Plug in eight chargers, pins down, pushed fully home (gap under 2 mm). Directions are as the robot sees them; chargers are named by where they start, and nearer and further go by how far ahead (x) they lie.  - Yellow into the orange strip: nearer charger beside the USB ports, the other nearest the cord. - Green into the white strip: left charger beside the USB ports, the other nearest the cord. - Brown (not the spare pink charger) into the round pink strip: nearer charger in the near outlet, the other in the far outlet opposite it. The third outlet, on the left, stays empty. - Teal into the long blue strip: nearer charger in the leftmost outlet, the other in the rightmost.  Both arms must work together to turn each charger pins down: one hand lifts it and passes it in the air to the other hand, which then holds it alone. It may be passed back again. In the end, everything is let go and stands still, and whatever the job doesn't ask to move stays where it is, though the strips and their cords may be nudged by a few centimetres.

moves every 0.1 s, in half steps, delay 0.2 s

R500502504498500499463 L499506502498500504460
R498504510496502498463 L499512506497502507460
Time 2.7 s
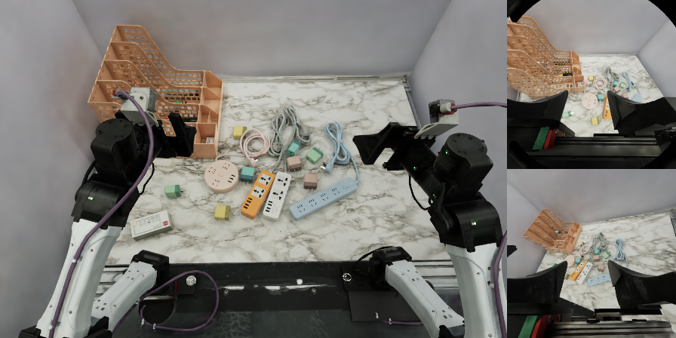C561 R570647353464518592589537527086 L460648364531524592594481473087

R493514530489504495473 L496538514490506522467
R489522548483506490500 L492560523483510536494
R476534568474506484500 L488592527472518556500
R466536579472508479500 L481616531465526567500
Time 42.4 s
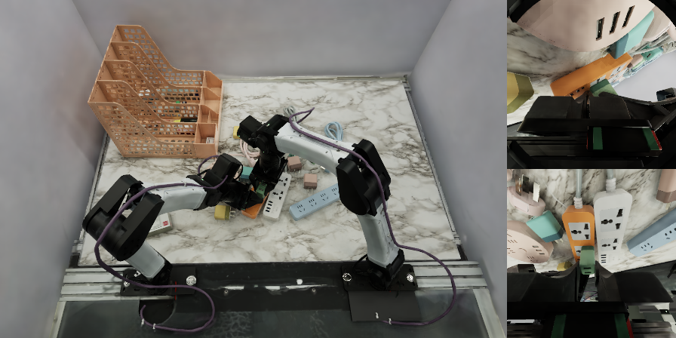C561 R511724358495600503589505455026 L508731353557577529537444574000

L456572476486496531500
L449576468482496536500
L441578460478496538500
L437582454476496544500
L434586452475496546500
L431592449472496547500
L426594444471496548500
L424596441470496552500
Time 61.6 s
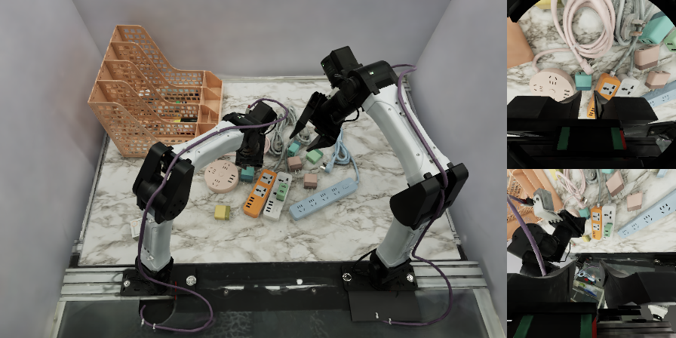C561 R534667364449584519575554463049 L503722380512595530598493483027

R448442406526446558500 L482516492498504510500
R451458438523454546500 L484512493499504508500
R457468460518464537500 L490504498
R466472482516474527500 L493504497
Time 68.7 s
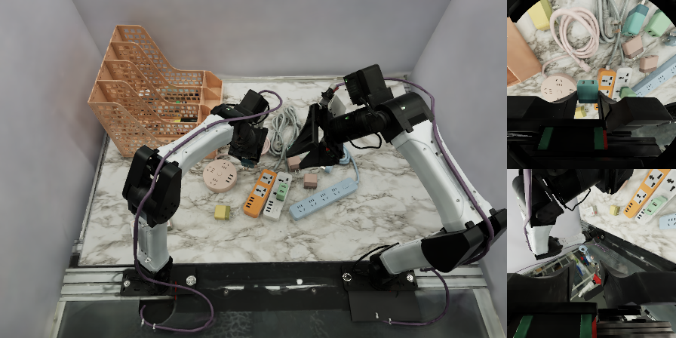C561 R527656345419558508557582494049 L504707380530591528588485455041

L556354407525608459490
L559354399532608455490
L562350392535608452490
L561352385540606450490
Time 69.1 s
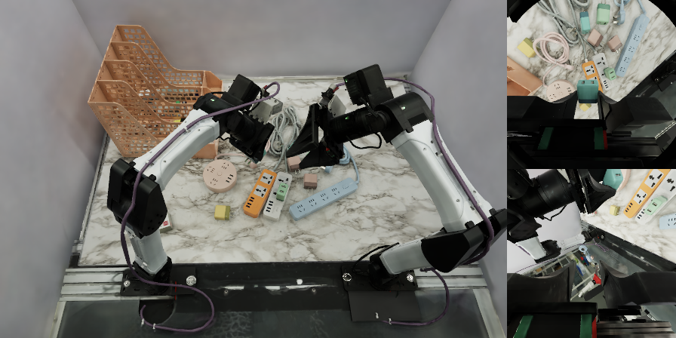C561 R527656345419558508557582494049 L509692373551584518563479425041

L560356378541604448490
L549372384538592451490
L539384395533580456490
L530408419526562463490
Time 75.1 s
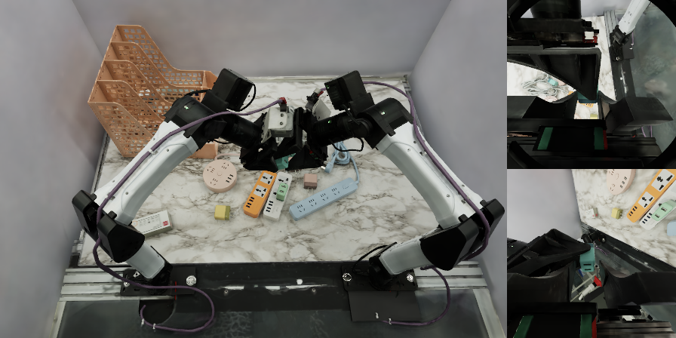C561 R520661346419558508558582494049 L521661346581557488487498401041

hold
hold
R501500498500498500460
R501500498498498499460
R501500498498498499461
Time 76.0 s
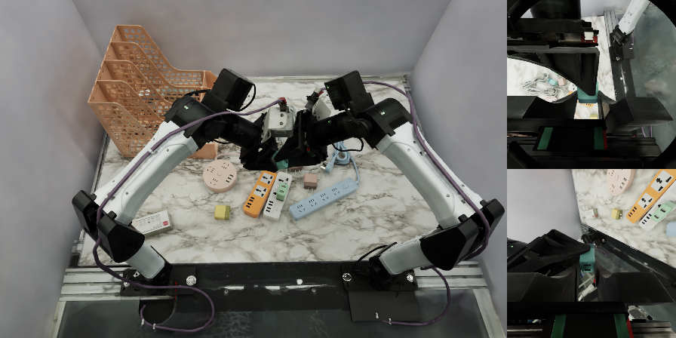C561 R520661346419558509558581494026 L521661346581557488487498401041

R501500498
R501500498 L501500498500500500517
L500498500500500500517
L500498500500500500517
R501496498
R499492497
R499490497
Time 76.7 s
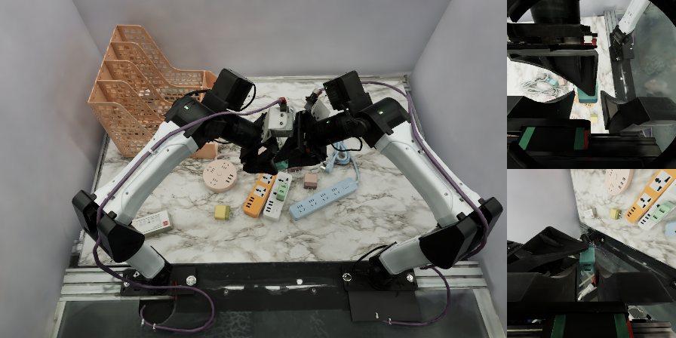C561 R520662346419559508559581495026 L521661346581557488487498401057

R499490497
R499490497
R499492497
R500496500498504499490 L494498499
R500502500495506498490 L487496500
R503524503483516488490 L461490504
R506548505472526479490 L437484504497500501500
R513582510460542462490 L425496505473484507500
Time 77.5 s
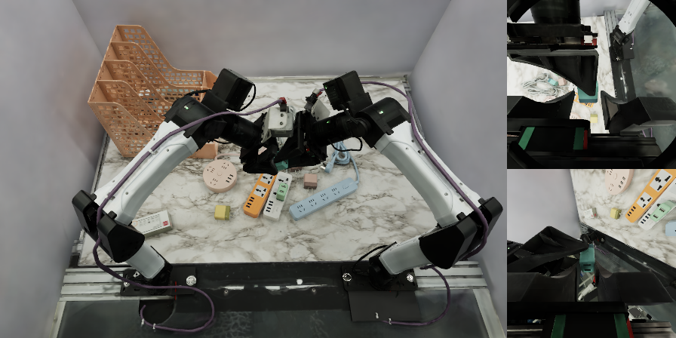C561 R519662346420559507559581493026 L520661347581557488487498401057

R520614514449554448490 L428508498449470510500
R533644510441566436490 L443522490427458515493
R544660509438574428490 L454534486408448518493
R561660506445578422490 L462540487400442518494
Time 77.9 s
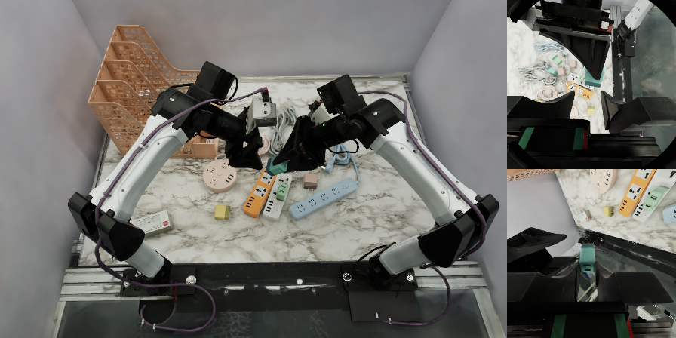C561 R520671347431572509566568468026 L510662351580560491501484401056

R571654504451580419490 L467546490394436520500
R584648499462580415490 L471544491392434521500
R595644495467578413490 L474542490390432520500
R591630493478566422490 L476542491392432521500
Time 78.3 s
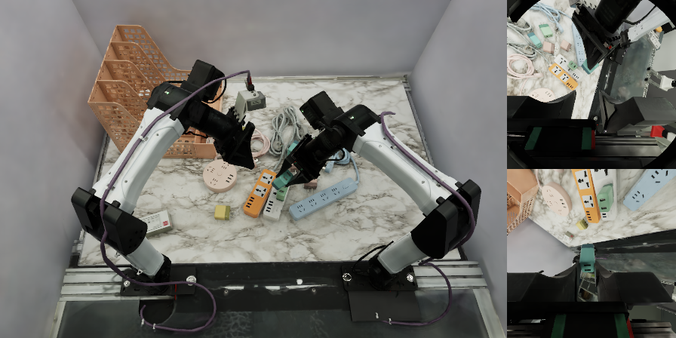C561 R524688347456589507568538437026 L504667352578562490528452417051

R587614493485554432490 L477540494392430521500
R568590496492538450490 L481532494404438518500
R552572497497524463490 L485526493414444516500
R542558499498516475490 L491520491433460511500
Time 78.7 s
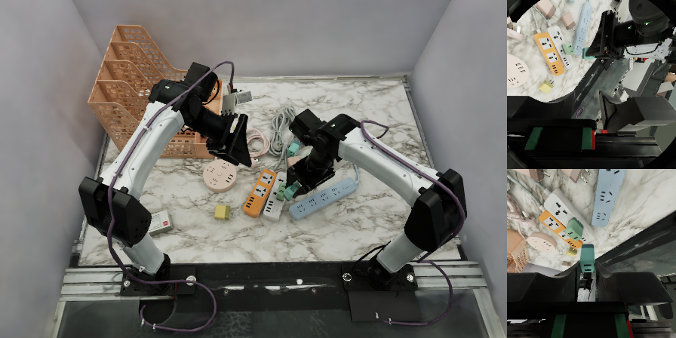C561 R532703347485599503555511417026 L500673354575565487555428458051

R534552502500510480490 L493514490450472508500
R529548504501508483490 L496512489464482506500
R530548507500508485490 L496510489474490504500
R530544507500508485490 L495510491479494502500
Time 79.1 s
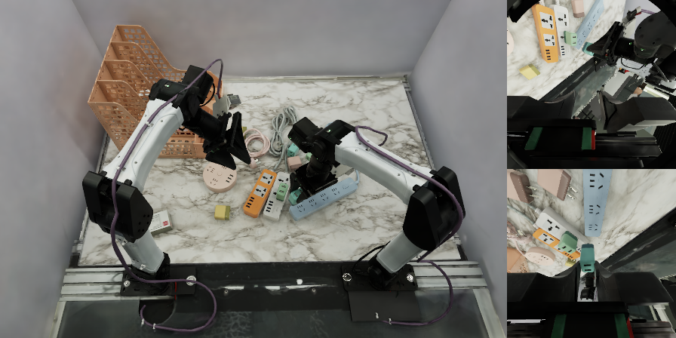C561 R535709346492600502550506413026 L498675354574565486564424490051

R531542505499508484490 L495512491482496501500
R529536504499506484490 L495512491484496501500
R530532503499506484490 L497510492485498500500
R530530501499506484490 L501506494489500499500
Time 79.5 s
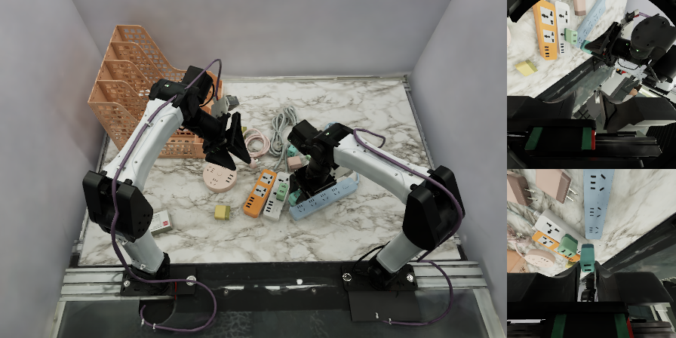C561 R535712346492600503549507413026 L498676354574565485565425495051

R533528500499506484490 L502500496
R533528500499506484490
R533528500499506484490 L501496498
R527524499500506487490
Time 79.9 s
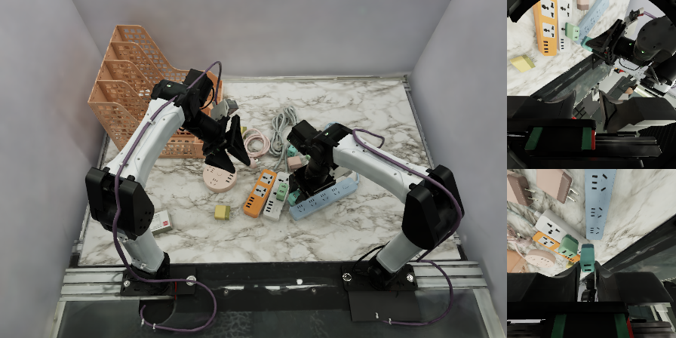C561 R535712347492600503549507413026 L498677353574565481566425499051

R519516502501504489490
R512508503501504494490
R505502504
hold
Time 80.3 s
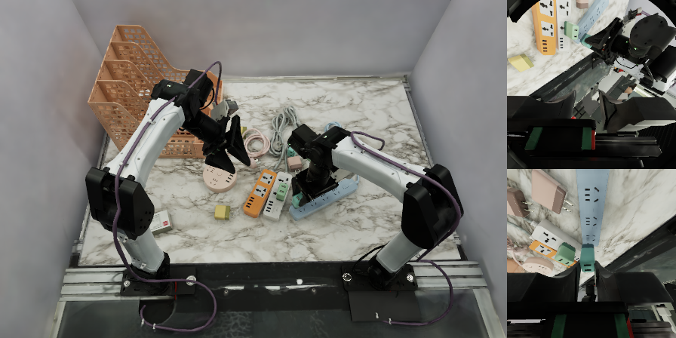C561 R538715346498600503548504413026 L498677353574564481565424500051

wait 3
R501500498
R503504499
R504510500499502502490
R504516500
R502512501
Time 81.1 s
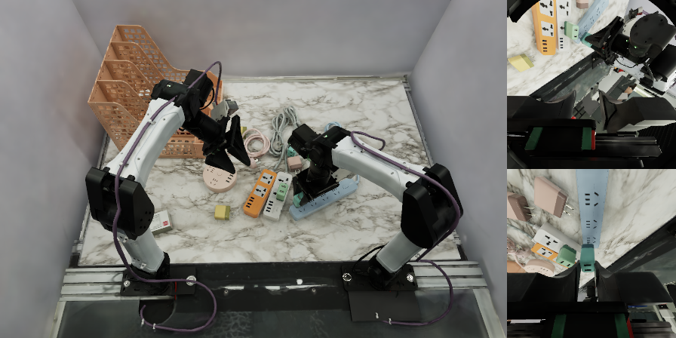C561 R539716347499600503547503412026 L498677353574564481565424500051

R497508501
R495506502
R496506500
R498506499
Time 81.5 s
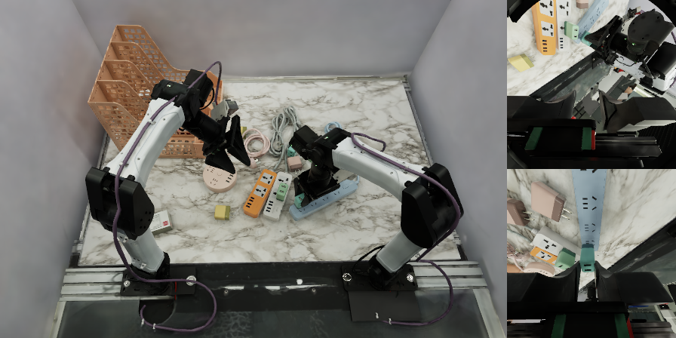C561 R539718347499600503546503411027 L498677353574564481565424500051

R498504499
hold
hold
hold
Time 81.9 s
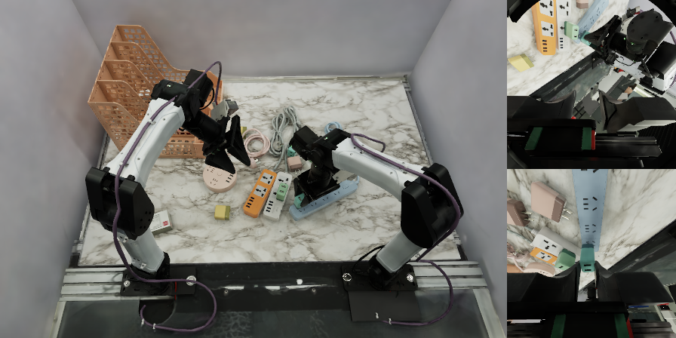C561 R539718347499600503546503411027 L498677353574564481565424500051

hold
hold
hold
R496498498
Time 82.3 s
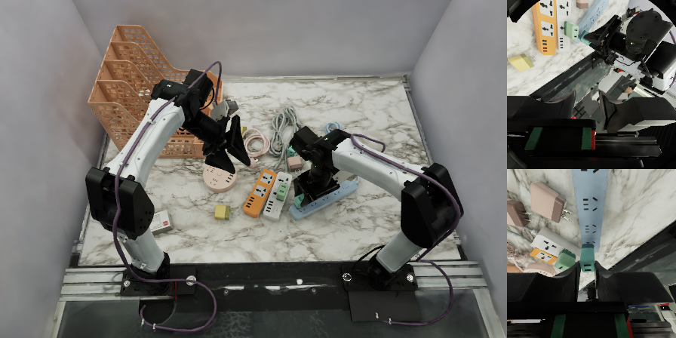C561 R539719347499600504546504411027 L498677353574564481565424500051

R496498498
hold
R498500499
R498502499
R498504499
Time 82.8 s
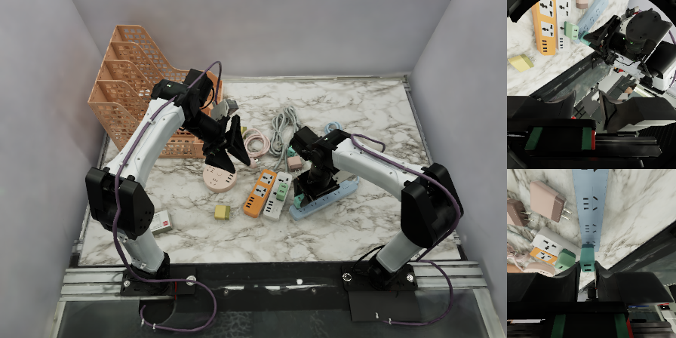C561 R539719347498600503546504411027 L498677353574564481565424500051

R500506500
R500508500
R500510500
R500510500
R500512500
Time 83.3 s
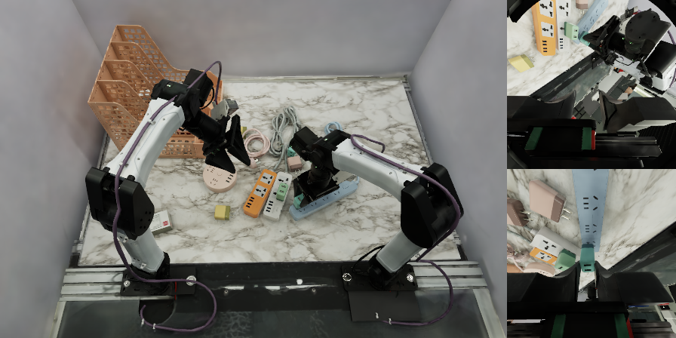C561 R539719347498600503546504411027 L498677353574564481565424499051

R500516500
R500520500
R500526500
R500528500
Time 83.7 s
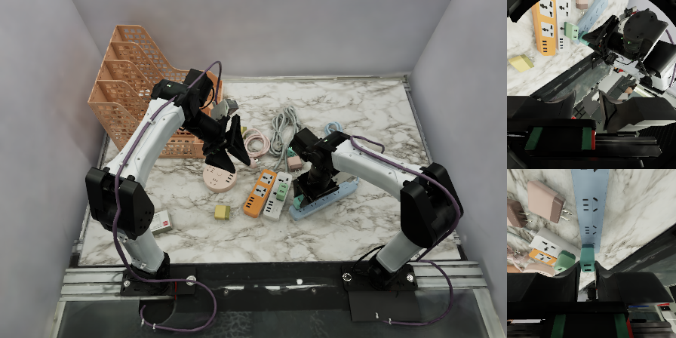C561 R539721347498600503546504411027 L498677353574564481565424499051

R499520502
R501526498
R501532498
R501532498
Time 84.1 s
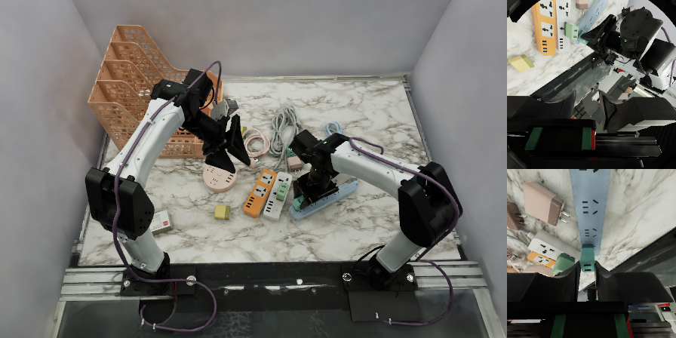C561 R539722347498600503546504411027 L498676353574564481565424499051

R499538497
R500538500
R501538498
R500546500
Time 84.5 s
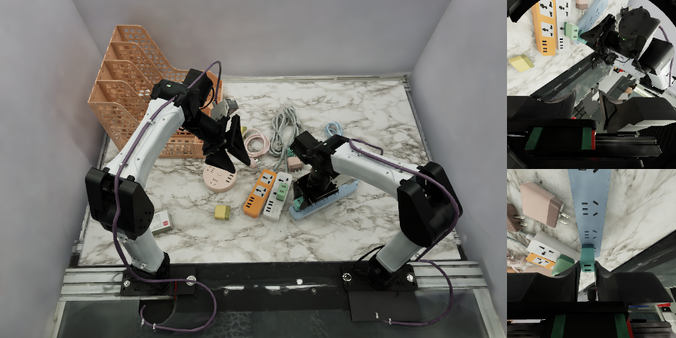C561 R539723347497600504546504411027 L498676353574564481565424499051

R500554500
R500554500
R500500500500500500490
hold
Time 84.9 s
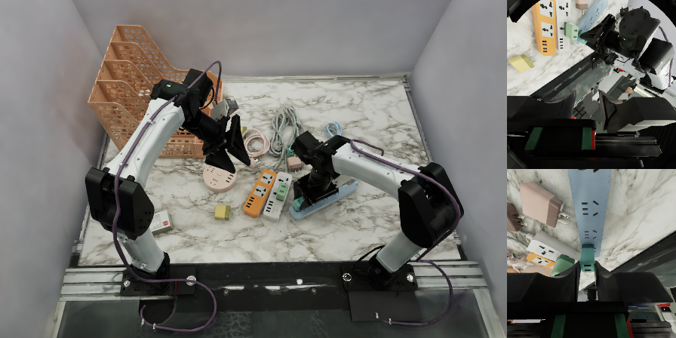C561 R539723347496600504546505411027 L498676353574564481565424499051

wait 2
R497502501500500500514
R497502501500500500514
R497502501500500500513
hold
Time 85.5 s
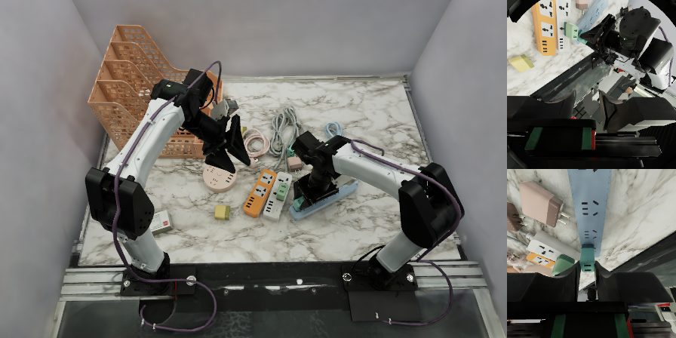C561 R539723347495600504546505411037 L498676353574564481565424499051

hold
hold
hold
hold
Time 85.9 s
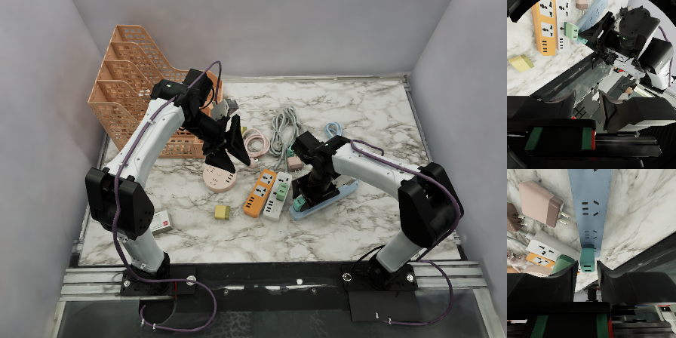C561 R539724347496600504546505411039 L498676353574564481565424499051

hold
R499492502
R499484502
R502456505
R505430509
R534414537504506500500
R566414559507510499500
R604424571507516494518
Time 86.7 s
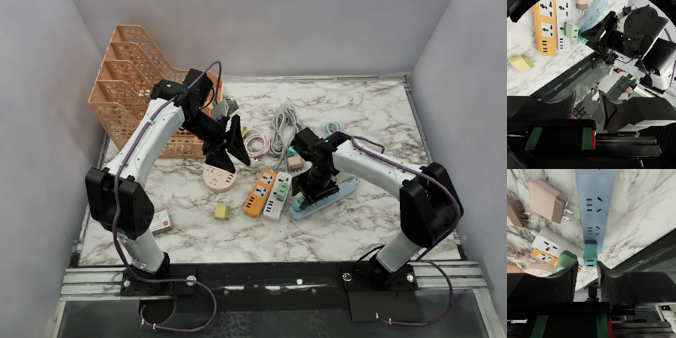C561 R538719349495600505546506411039 L498676353574564481565424499051

R621428573508516493518
R628432563509512491513
R633438556509510489500
R640442544508506486500
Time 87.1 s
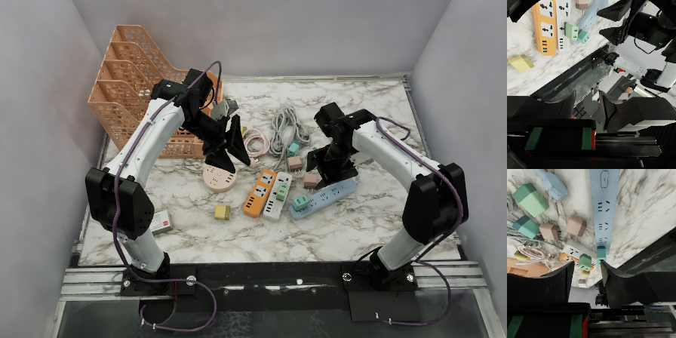C561 R551710362495599509534510407056 L498676353574564481565424499051

R644444537507504484500
R647446530510492478500
R647450525510480474500
R588474518508446468500
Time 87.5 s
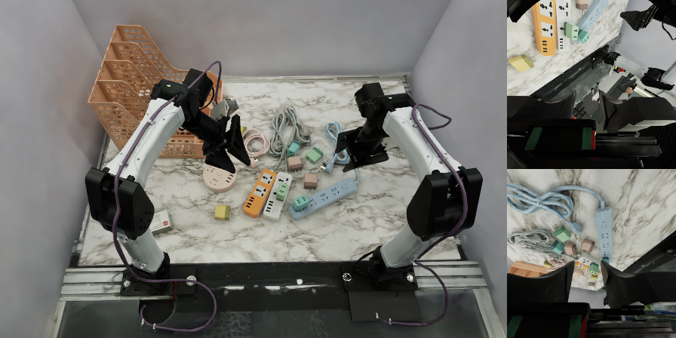C561 R572702372499599515526514404056 L498676353574564481565424499051

R530494516507418466500
R458516510506400468500
R415524512509396471500
R396532507512400475500
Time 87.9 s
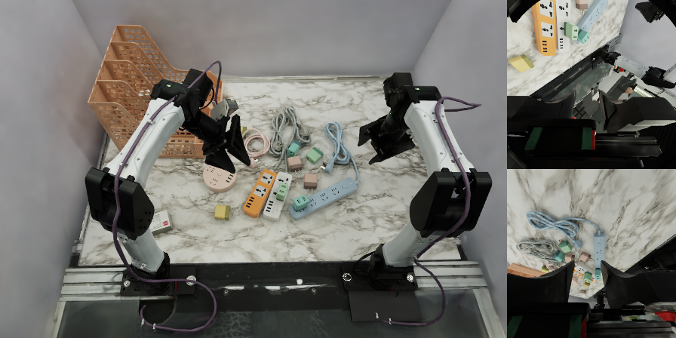C561 R584699374507598519551513415056 L498676353574564481565424499051

R392540501513406477500
R394546496513410477500
R393548493516412479500
R399562491518418480500
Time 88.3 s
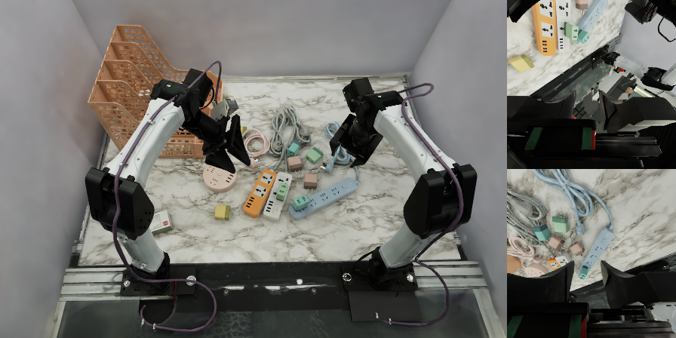C561 R568704372504597524583510445056 L498676353574564481565424499051

R406574490519424482500
R440584501517450488500
R469584515516472494500
R492562527515488496500
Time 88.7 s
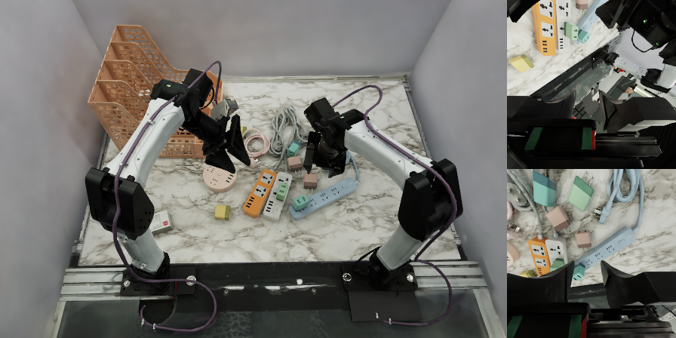C561 R551716365500596527599504488056 L498676353574564481565424499051

R496538529516494499500
R497514531515498500500
R497502525513498500500
R502498521512500499500
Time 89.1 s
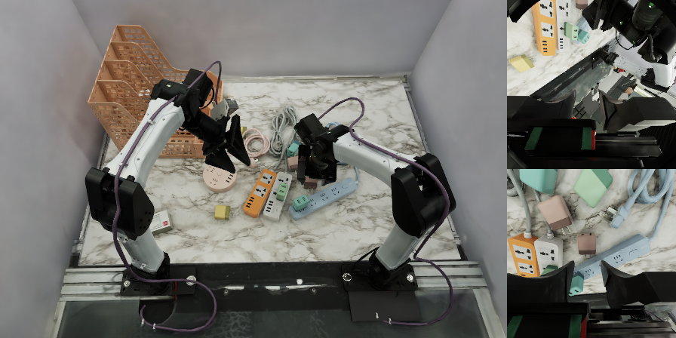C561 R550725366500596529600503492056 L498676353574564481565424499051

R504498515510500498500
R505498513508500497500
R506498511508500497500
R505498509506500496500
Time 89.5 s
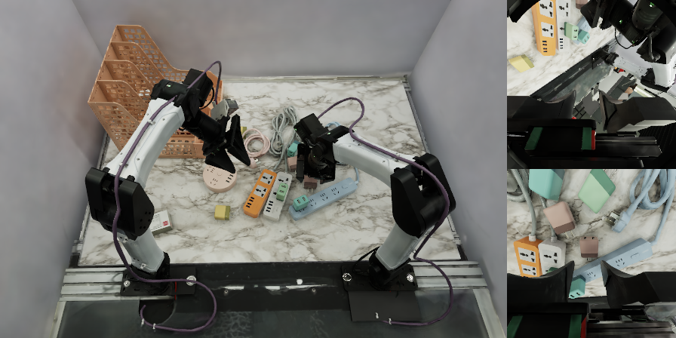C561 R549725367498595531600504493056 L498676353574564481565424499051

R504498506
R503496503
hold
hold
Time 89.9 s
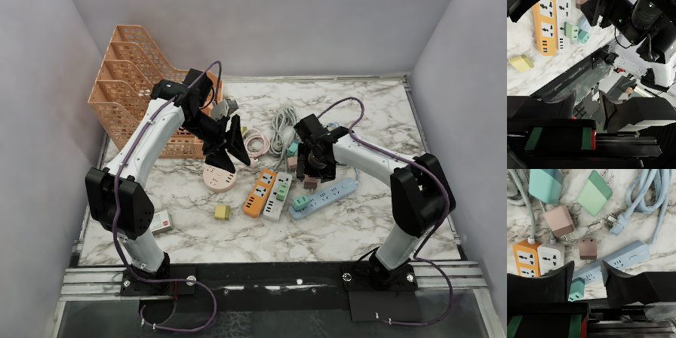C561 R550725369500594534600502493056 L498676353574564481565424499051

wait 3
R500504500
R499510502
R499522502
R499532502
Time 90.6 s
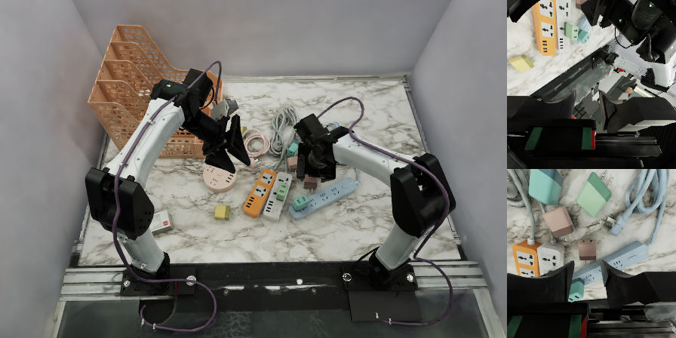C561 R550726369500594534600502493056 L498676353574564481565424499051

R499532502
R499534502
R498532504
R498532504
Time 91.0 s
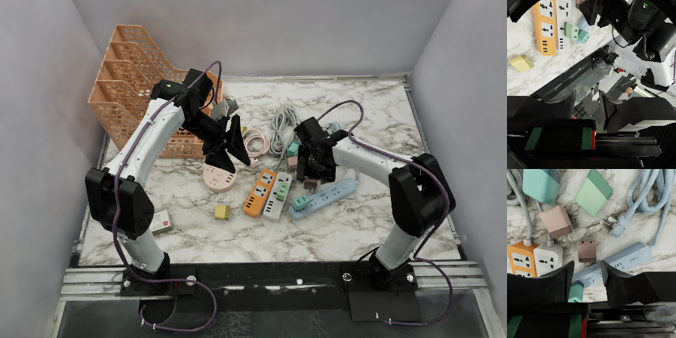C561 R550729368500594535600503493056 L498676353574564481565424499051

R498532504
R499528502
R499528502
R498528499
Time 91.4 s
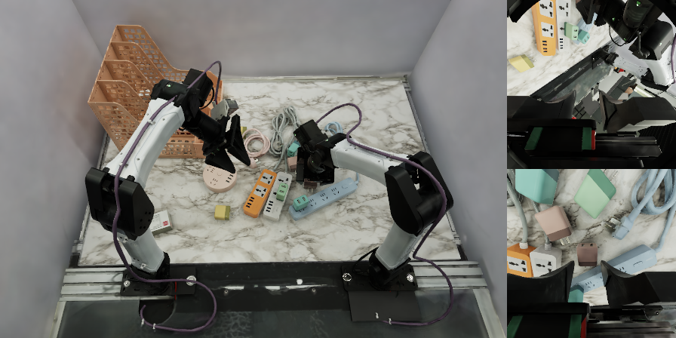C561 R550732369500594535600503493056 L498676353574564481565424499051

R498524499
R498520499
R500514500
R500512500
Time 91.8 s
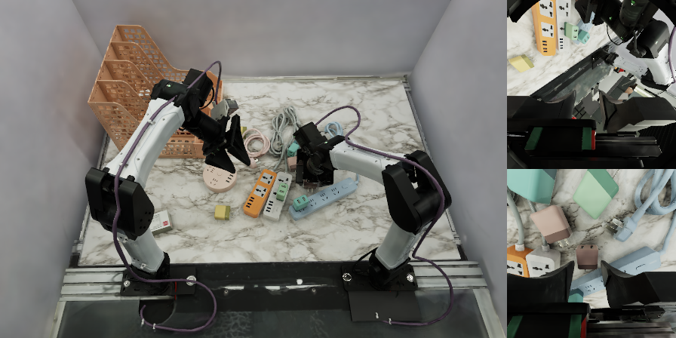C561 R550734369500594535600503493056 L498676353574564481565424499051

R500514500
R501514498
R501512498
R499506497
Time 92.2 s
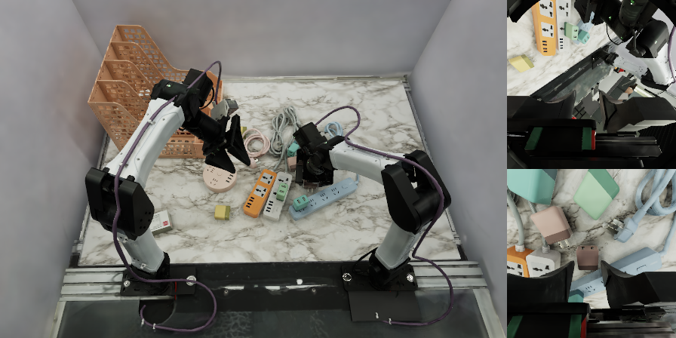C561 R550734369500594535600503493056 L498676353574564481565424499051

hold
hold
hold
R500500500499500502460
R500500500499500502460
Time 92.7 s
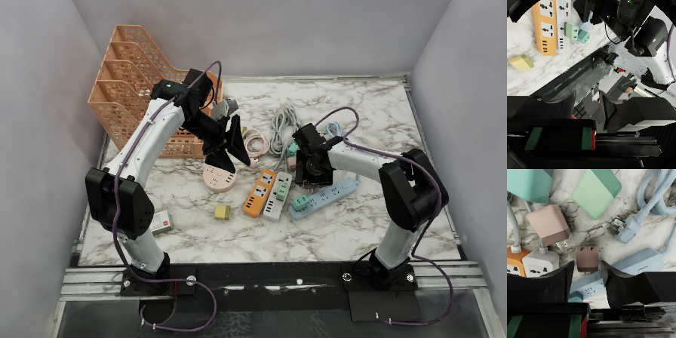C561 R550735369500594534600502493056 L498676353574564481565424499051

R498500499499500502460
R498500499499500502460
R498500499499500502460
R498500499499500502460
